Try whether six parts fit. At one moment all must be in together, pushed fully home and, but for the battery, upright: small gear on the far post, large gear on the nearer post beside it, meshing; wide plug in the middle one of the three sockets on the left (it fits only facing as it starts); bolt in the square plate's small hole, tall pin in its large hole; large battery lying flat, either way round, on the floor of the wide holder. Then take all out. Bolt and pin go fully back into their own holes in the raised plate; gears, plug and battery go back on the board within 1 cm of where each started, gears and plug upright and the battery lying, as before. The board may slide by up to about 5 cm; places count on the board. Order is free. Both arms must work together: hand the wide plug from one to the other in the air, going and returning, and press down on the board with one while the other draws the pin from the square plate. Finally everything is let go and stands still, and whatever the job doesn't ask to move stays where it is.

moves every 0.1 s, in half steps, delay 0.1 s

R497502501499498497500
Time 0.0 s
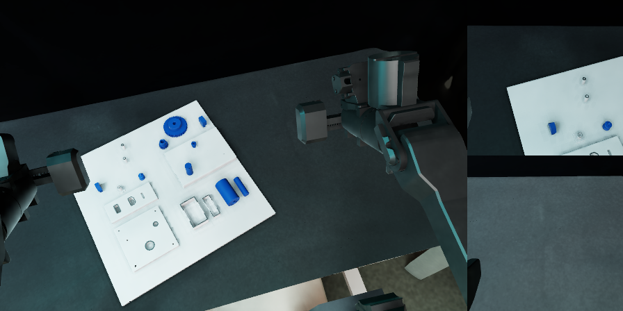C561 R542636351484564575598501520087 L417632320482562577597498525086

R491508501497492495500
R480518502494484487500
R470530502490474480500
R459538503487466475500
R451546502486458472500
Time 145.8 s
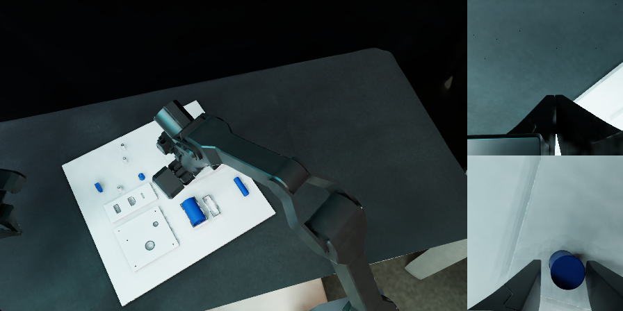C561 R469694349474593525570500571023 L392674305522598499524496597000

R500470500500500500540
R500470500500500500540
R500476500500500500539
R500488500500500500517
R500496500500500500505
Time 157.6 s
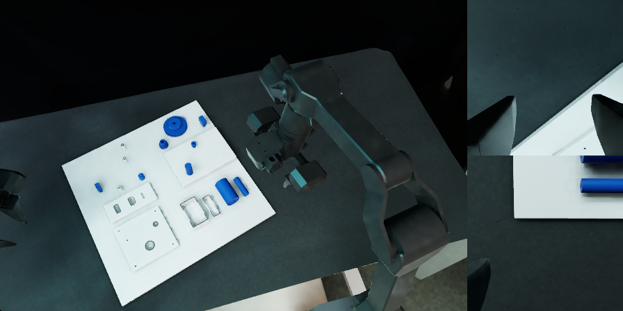C561 R519672336483598490450501587077 L392674305522598499524496597039

R507494498
hold
hold
hold
hold
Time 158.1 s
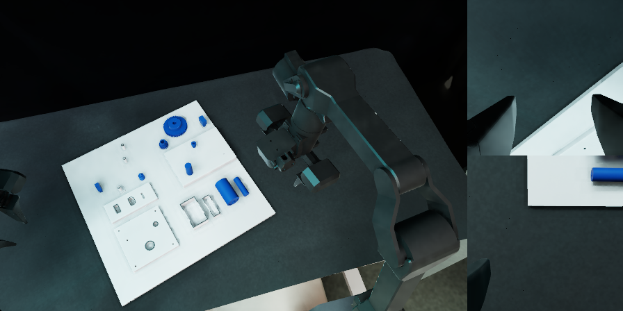C561 R522670335483598490450500586077 L392674305522598499524496597039

hold
hold
hold
hold
hold
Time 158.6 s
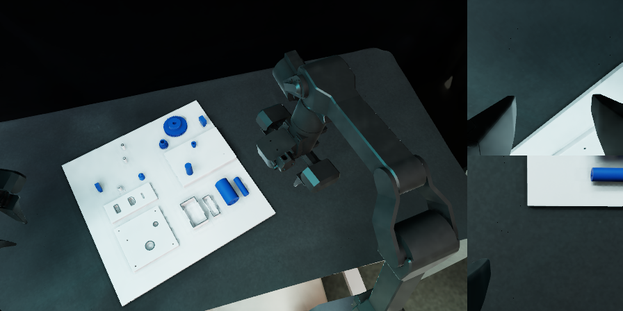C561 R522670335483598490450500586077 L392674305522598499524496597039

hold
hold
hold
hold
hold
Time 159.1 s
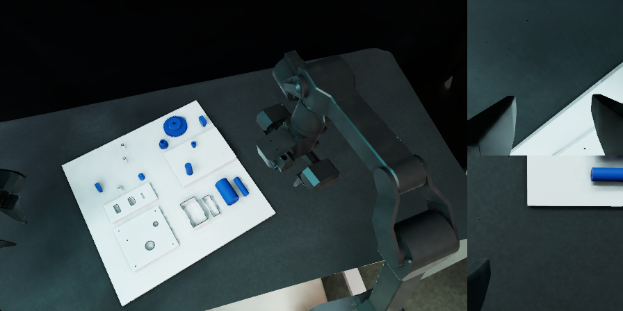C561 R522670335483598490450500586077 L392674305522598499524496597039

done
